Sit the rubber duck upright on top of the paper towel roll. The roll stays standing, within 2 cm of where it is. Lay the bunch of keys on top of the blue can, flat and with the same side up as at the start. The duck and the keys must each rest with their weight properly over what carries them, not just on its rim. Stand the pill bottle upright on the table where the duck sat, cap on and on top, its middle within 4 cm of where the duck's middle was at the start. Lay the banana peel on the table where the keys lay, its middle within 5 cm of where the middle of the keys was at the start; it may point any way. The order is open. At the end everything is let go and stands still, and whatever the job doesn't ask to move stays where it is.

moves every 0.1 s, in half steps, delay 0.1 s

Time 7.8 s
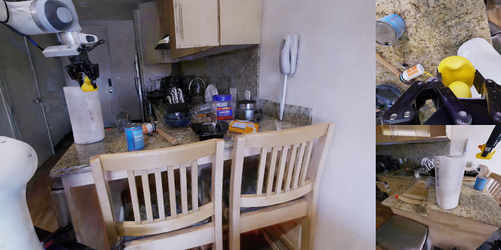C516 R392513467503597524402499518052e383459332

R455448574491512499490
R473466557491508499490
R472476558493508500490
R467482559494506498490
R456484565494506498490
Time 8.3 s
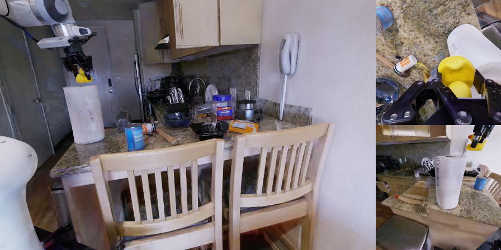C516 R382506479504597523403499524052e384458345

R463486550494504498490
R462488552494504498490
R462488552494504498490
R460488551494504498490
R464490546494504498490
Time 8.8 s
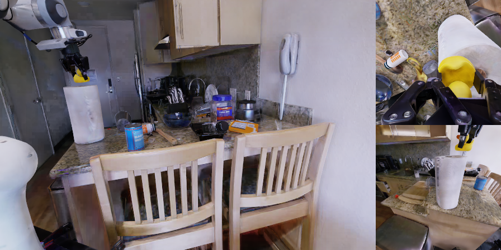C516 R374506490505597522404499527052e386459356

R476490534494502498490
R483490530494502498490
R488488523
R490488520
R490488515
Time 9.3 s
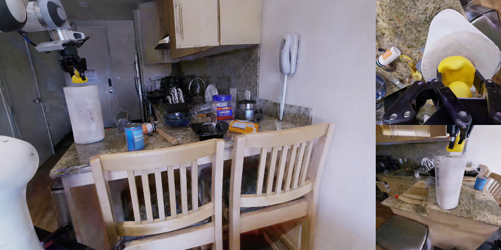C516 R368506497505597522404499529052e387462365

R491488513
R492488512
R494488510496502500490
R495488508
R498488503
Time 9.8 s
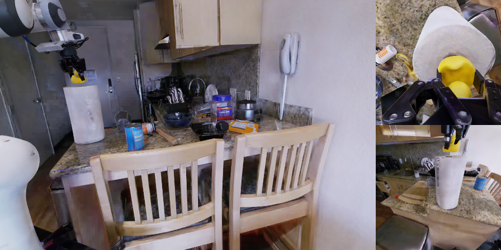C516 R365506500505597522404498529052e387463369

R503488499
R505488496
R506488494
R506488494495500497490
R506490494495500497490
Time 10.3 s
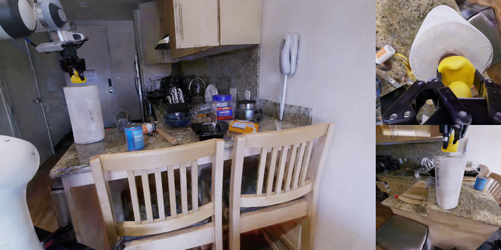C516 R365506500505598521404498530052e387464371

R505490496
R501494498
hold
hold
hold
